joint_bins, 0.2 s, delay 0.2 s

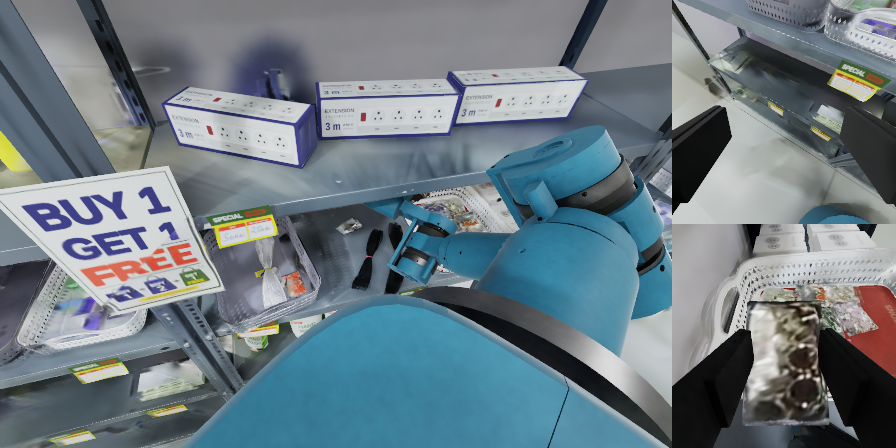R joints 132 -71 68 56 -21 -122 -66, 360 -771 130, -43 -70 -57, -84 55 -4, 41. L joints -98 -63 166 -123 36 87 -76, 487 300 117, 78 0 -62, 0 -100 0, 72. Torso joints 414. Base. Head -49 46. Camera 40 -44 772, 46 -52 -72, -75 -66 0

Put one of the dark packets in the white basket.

126 132 132 130 132 133 126 77 128 128 128 128 128 128 128 255 128 128 128 128 128 128
